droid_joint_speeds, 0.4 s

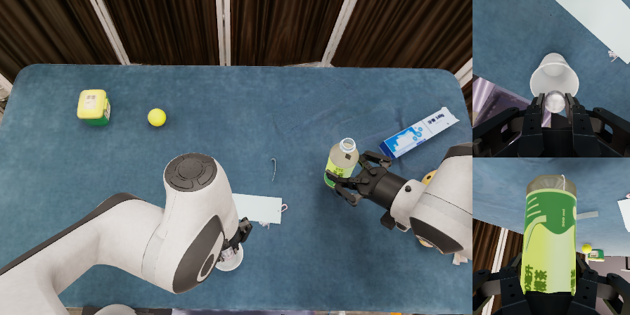R joints -18 -1 -3 -159 96 124 -24, 430 -242 137, 57 66 -48, -78 62 -8, 55. L joints -21 -24 -24 -166 -34 135 -98, 207 5 140, -20 -14 -97, 59 -81 0, 25. Camera 137 -21 859, 37 3 -93, 10 -99 0

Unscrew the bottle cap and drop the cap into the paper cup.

[-0.12, 0.22, -0.13, -0.13, 0.52, -0.35, -0.26, 0.81, -0.01, 0.24, -0.03, -0.03, -0.08, 0.27, 0.09, 1.00]
